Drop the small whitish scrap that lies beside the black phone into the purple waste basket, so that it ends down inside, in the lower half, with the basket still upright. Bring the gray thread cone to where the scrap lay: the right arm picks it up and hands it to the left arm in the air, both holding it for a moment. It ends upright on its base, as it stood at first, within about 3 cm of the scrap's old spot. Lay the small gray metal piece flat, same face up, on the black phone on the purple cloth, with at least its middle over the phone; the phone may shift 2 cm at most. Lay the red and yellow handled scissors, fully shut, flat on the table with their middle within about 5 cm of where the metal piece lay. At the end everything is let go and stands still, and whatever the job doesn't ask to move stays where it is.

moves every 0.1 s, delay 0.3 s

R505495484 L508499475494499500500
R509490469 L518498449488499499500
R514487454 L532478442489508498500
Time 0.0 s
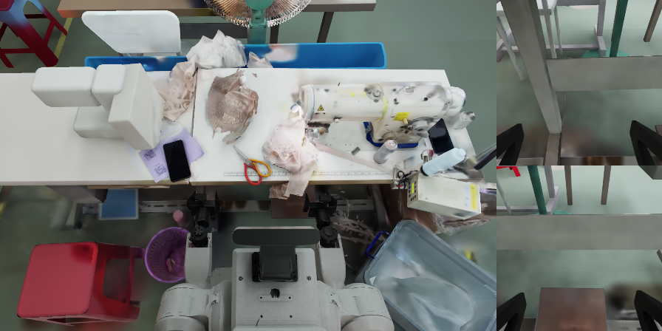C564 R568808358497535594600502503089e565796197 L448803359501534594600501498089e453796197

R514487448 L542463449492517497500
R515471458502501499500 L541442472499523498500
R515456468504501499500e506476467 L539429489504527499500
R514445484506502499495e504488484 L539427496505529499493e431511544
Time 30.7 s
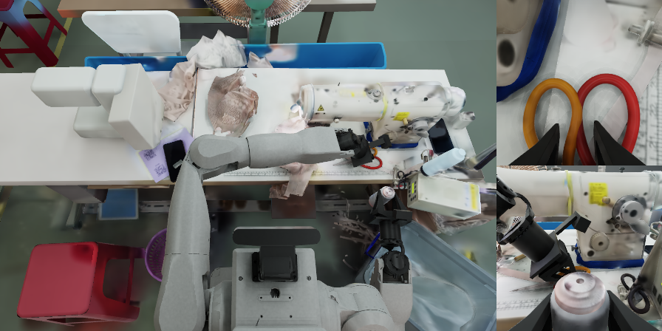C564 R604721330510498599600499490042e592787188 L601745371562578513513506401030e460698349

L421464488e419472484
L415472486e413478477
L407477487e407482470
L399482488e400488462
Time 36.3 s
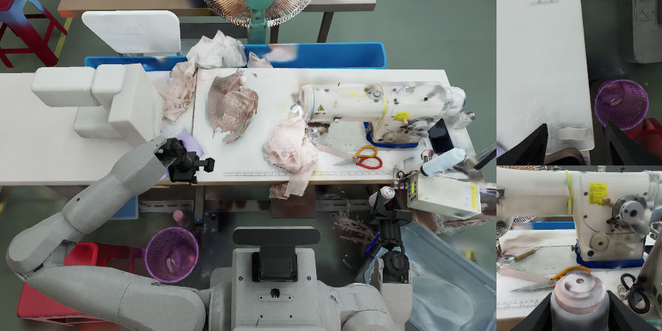C564 R604721330510498599600499490042e592787188 L447748354524597498490500400049e356703281

L500502501500501500472
L500502499499501500484
L501502498499501500494
L501501498499500500494
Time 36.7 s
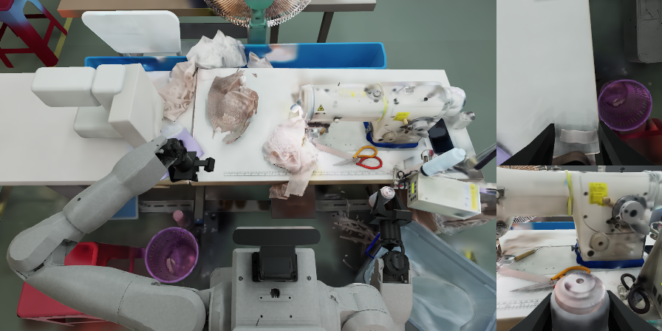C564 R604721330510498599600499490042e592787188 L447749355524597499490502400027e356703281

L500502498499500500494
L500501499499500500504
hold
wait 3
R483493513500495500490 L500491498500500493500
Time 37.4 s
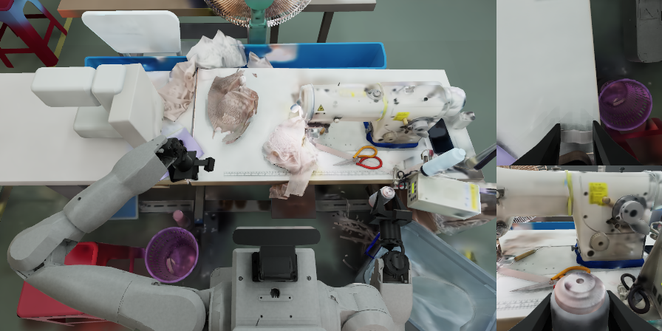C564 R604721330510498599600499490042e593787190 L447749355524597499490501401027e356704281

R465486525501489500490 L501480497499499487500
R448476536503484500490 L490477483499498481500
R445471538504484499490 L478479477500497481500
R464480526503489499490e546498552 L477484477500496484500e486503443
R452479528502485499490e553492559 L477492474500496486500e489503442
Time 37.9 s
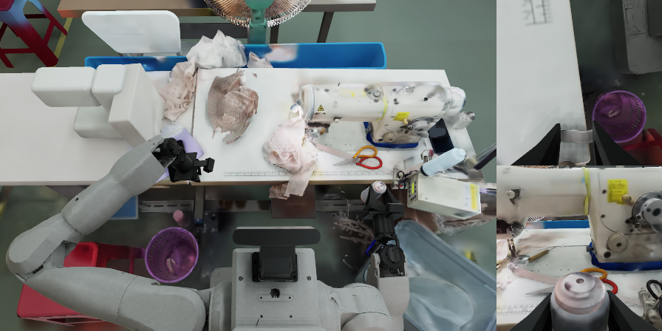C564 R593718337499498600600501501042e600790200 L449746352538592494488499401027e354704275

R464484519502488498490e546488541 L479497476501497490500
R452482523502484498490e543488555 L478497474501498490500
R470487515502490498490 L481496477501498490500
R454487513502484499490e532486544 L475510474500497493500
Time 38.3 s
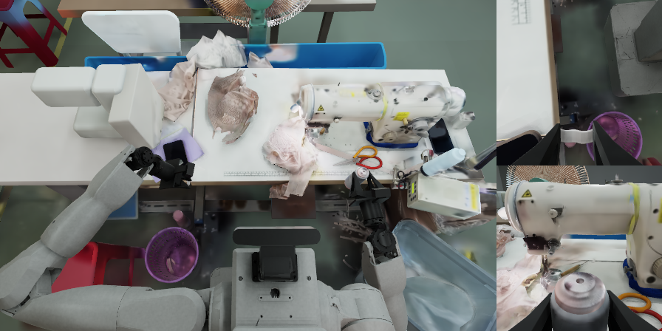C564 R578713346483497599599502517042e613791218 L441742341555583494491499400027e350705255

R467491507501488499490e529484527 L480512482501497497500
R453491508501483499490e531481539 L475520475500497497500
R441490508502478499490 L471535476502498500500
R422491506501471499490e522482565 L467550476502498505500e505487461
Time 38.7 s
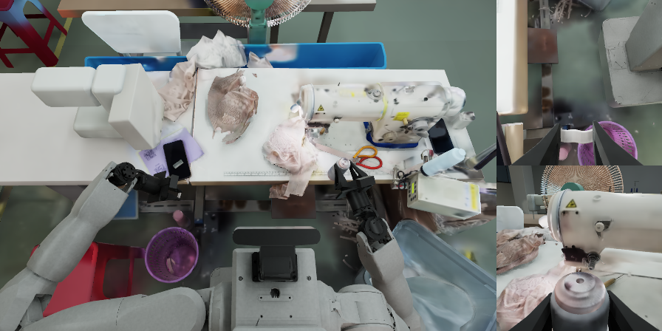C564 R563710350466496594594502534042e623787233 L433746331564577494492498400027e349705238

R420490503501472499490e515482572 L466557475500497508500e504482469
R412491502501471498490e506484581 L467560476502498509500e504480476
R403494499500470498490e493487588 L463571472501498510500e504479479
R392496497500469497490e480490596 L460577468500498511500e504478482
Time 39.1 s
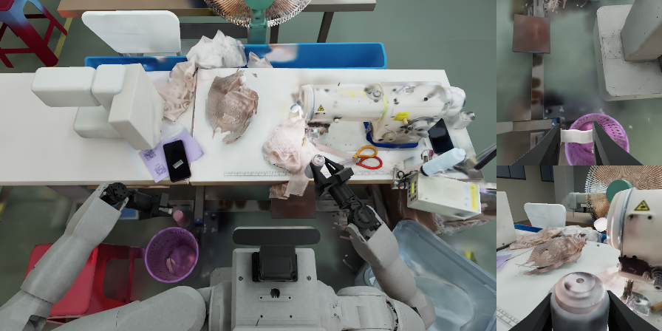C564 R544708352444496583583501556042e630783248 L423760322562578496494499400027e350703225

R383498494499468496490e468491603 L456580465500498511500e503478487
R372500492499466495490e456491609 L455581466501498512500e502479494
R365501490498465495490e447490612 L457579466500498512500e501481501
R358502488498465494490e438487614 L458578466500498511500e499484507
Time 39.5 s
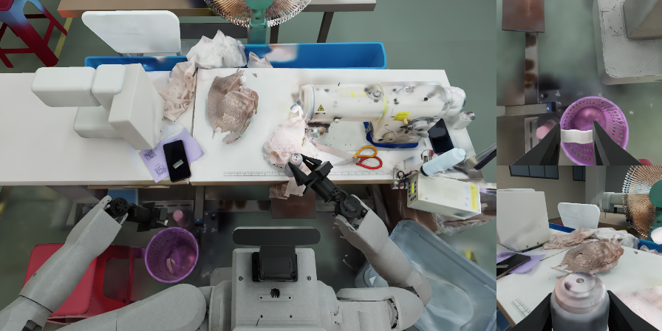C564 R526708353430497571571501570042e629781264 L415780316554584497494501400027e351698221

R365501487499467494490e440483608 L463569470500499510500e499487511
R372501485500469494490e442479601 L467561473500499508500e498490513
R393501486500474494490e452480584 L478541481500499506500e498494510
R414499487501479495490e461482568 L488524490500500503500
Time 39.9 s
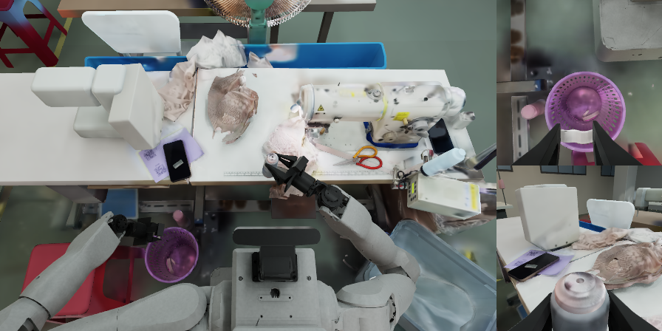C564 R506709353418499557557503582042e622781280 L403801308545589499497501400027e351694221

R437498489501485496490e471484551 L497507498
R459497492501490497490e480488534 L500497507
R482495496501495499490e490493517 L500496509503500500500
R498494501 L500496508
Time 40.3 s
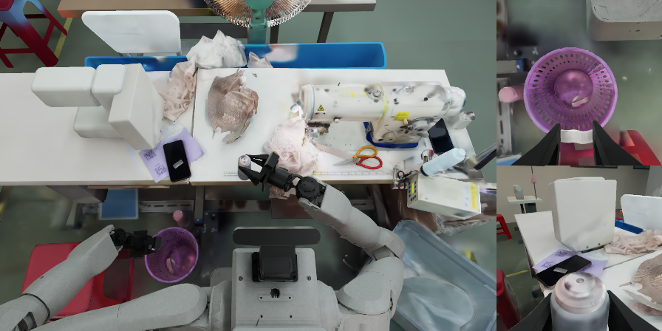C564 R484711350409503541541502591042e613778295 L397813300540592496497497400027e351692223

L499497505
L499498503
hold
hold
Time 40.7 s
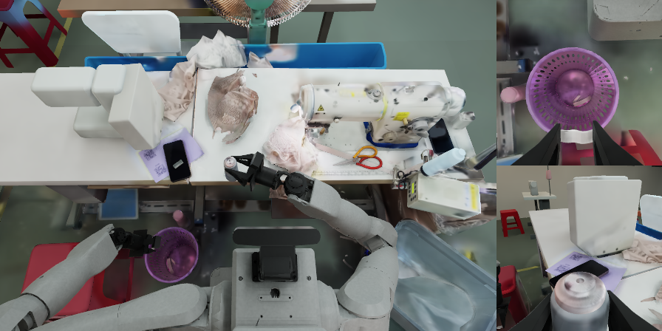C564 R479709349407503537537500593042e609776302 L397812302540592498497500400027e351692223

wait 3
L500500500500500500526
L500500500500500500526
L500500500500500500517
hold
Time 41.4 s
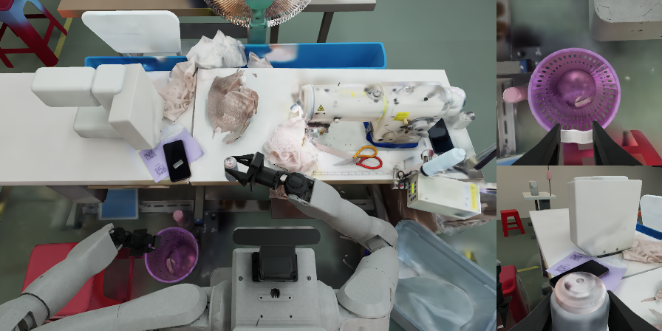C564 R479709349407503537537500593042e609776302 L397812302540592499497500400035e351692223

hold
hold
hold
L511479505500499496500
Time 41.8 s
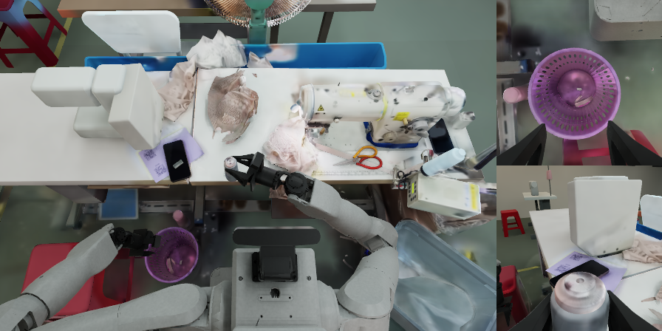C564 R479709349407503537537500593042e609776302 L397812302540592499497500400051e351692223

L521458511500499491500
L529441516501499487508
L526437515501498487508
L527437514501498487509e504484491
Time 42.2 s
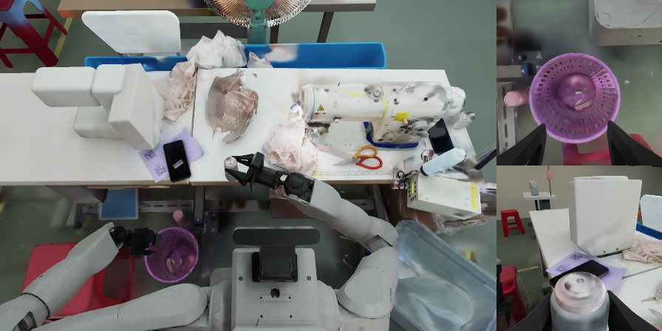C564 R479709349407503537537500593042e609776302 L403804305547589499497500400051e351691222

L527437515501498488506e503484494
L529441511499499487508
L529444507498499487506
L529441515500498487507
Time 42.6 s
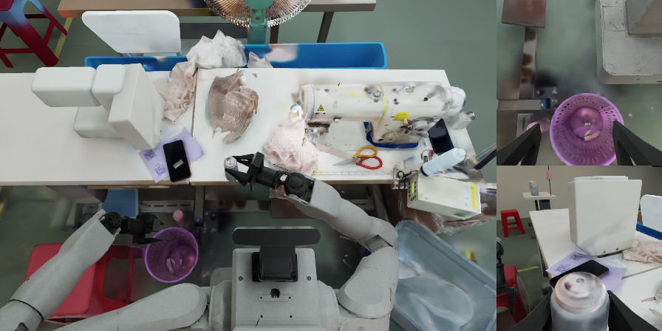C564 R479709349407503537537500593042e609776302 L414776314563578503500504400062e352687218

L531439518501498487505
L533445520500499487506
L536449522500500487500e495507521
L542456527500500487500e492513533
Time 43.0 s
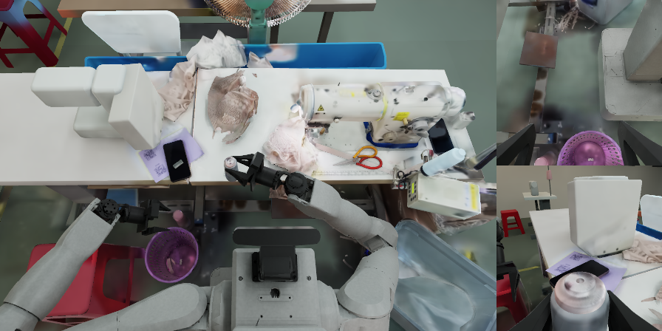C564 R479709349407503537537500593042e609776302 L426753318577564504504501400071e352686219

L544465529499500487500
L543478530498501487500
L530487521500502492500
L528489523500501493500
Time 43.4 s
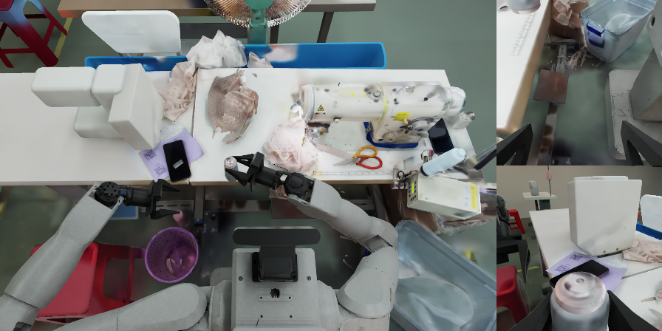C564 R479709349407503537537500593042e609776302 L442734328587549505505501400074e351691227

L520493517500500495500
L525490522500500493500
L519494515500501495500
L526493520500501494500
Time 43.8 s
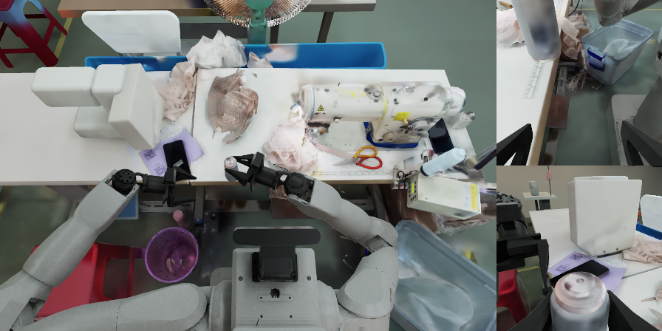C564 R479709349407503537537500593042e609776302 L453728338592539505505501400074e349699241

L519495515499500495500
L517494516500500495500
L519495515500501495500
L513496510500501497500
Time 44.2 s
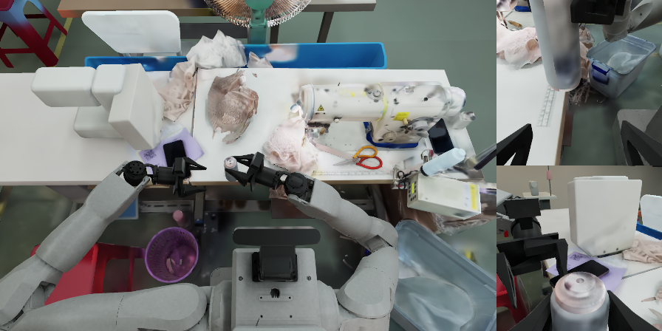C564 R479709349407503537537500593042e609776302 L461725345595532505505501400074e349705252

L507498503
hold
hold
hold
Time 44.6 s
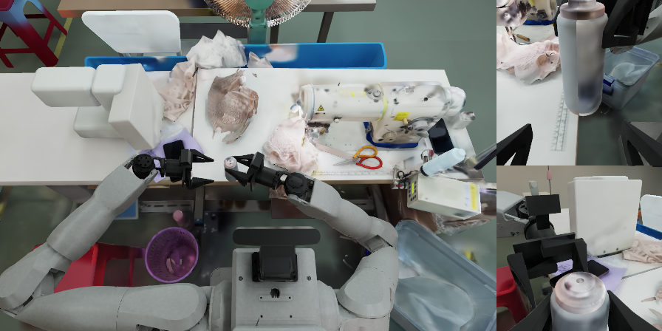C564 R479709349407503537537500593042e609776302 L467724349596527504504501400074e350709258

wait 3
L511499499
L522498499499499500500
L532496497
L538495494
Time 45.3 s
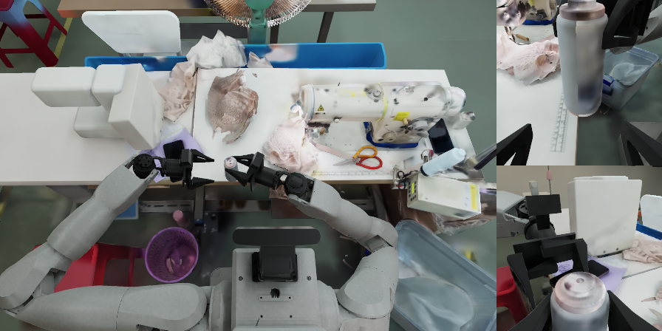C564 R479709349407503537537500593042e609776302 L466724349596528505505501400074e351710260

L532497496500502500492
L524498498500502500492
L515499500500501499493
L511499500
